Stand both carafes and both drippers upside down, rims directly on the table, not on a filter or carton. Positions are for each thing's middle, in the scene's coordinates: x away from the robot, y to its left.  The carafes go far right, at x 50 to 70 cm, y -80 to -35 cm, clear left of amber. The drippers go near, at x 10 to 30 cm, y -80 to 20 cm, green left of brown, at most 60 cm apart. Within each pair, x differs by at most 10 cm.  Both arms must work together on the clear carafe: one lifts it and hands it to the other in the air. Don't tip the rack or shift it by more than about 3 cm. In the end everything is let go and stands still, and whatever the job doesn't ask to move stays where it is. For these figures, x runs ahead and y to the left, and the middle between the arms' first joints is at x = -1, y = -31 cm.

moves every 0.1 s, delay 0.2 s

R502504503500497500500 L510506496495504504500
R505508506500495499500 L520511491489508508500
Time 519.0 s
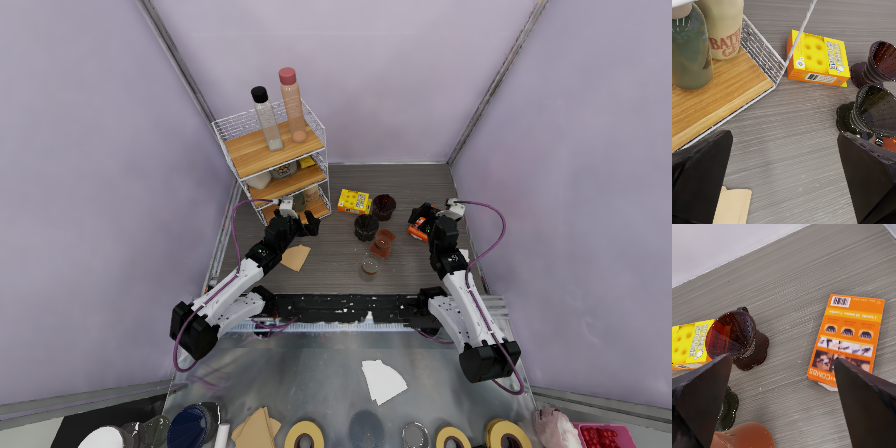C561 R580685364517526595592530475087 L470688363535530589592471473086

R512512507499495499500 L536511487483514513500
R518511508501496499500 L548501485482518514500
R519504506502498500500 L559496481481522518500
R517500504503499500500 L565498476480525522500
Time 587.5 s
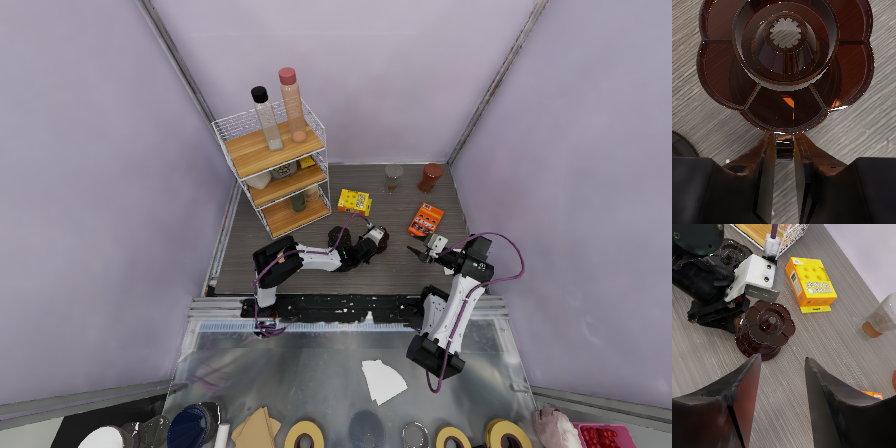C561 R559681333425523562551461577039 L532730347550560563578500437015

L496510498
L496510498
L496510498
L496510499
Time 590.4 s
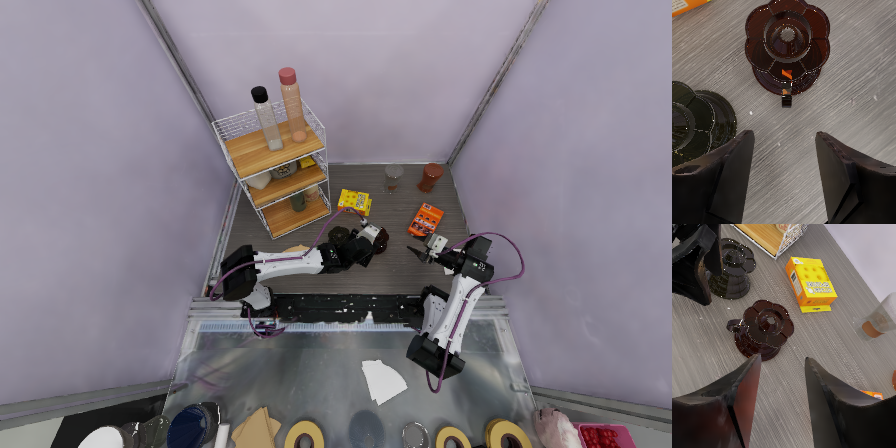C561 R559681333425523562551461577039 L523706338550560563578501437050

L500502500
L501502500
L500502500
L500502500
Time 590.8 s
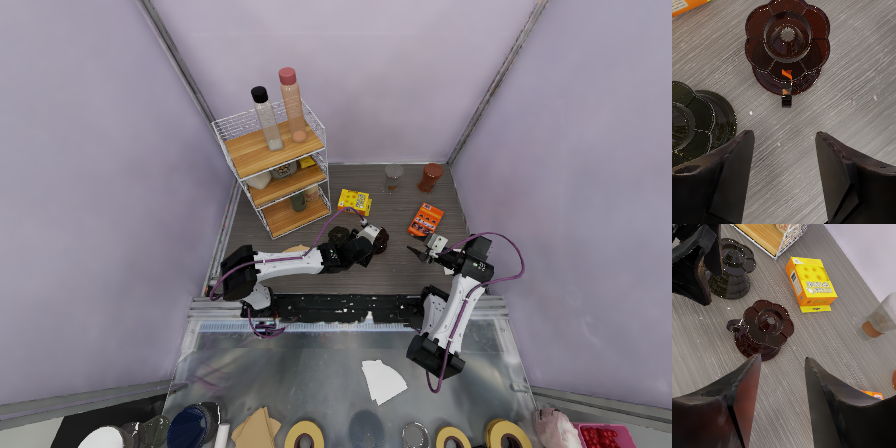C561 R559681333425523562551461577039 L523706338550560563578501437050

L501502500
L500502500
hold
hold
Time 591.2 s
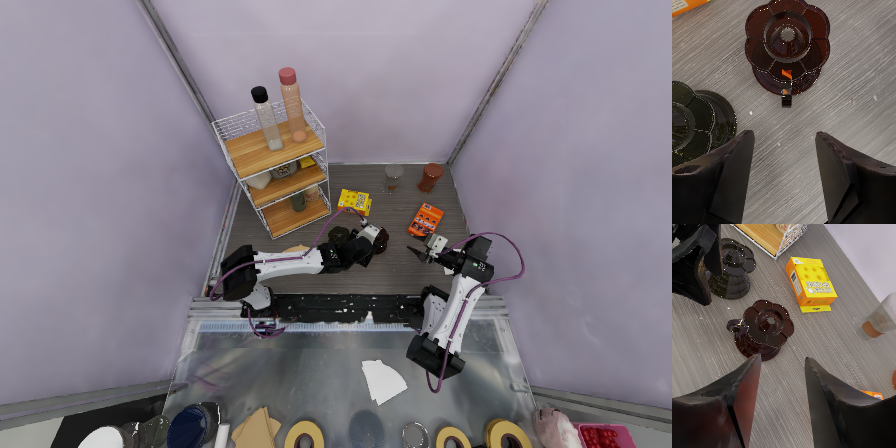C561 R559681333425523562551461577039 L523706338550560563578501437050

hold
hold
hold
hold
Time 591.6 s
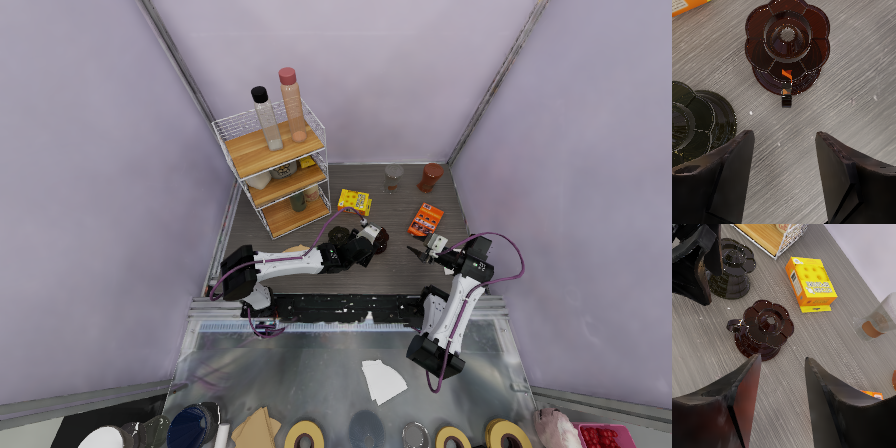C561 R559681333425523562551461577039 L523706338550560563578501437050

done
